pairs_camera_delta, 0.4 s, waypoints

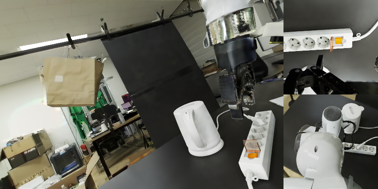R 247 41 336, 27 95 14, -74 30 -60, 89. Camera 301, -41 -91 -1

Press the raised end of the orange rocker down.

position x=+17 y=+65 z=+23 rotation rx=+0.3 ry=-4.2 rz=-1.3
